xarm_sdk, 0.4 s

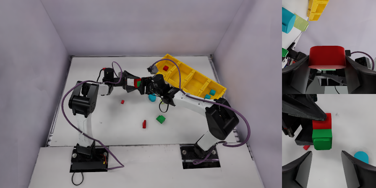R 359 2 147, 71 51 -48, 40 -86 -32, 54. L 401 38 134, 20 -96 -19, 56 -5 83, 63. Camera -159 38 931, 51 -2 -86, -2 -100 1
right.set_servo_cartesian([359.4, 1.9, 146.9, -146.4, -54.5, -3.4])
right.set_gripper_position(487)
left.set_servo_cartesian([400.8, 37.7, 134.1, 102.8, 31.9, 18.6])
left.set_gripper_position(566)

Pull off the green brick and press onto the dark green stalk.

right.set_servo_cartesian([378.9, 16.4, 154.7, -142.6, -56.3, -6.5])
right.set_gripper_position(482)
left.set_servo_cartesian([400.8, 37.8, 133.9, 102.9, 32.0, 18.6])
left.set_gripper_position(195)
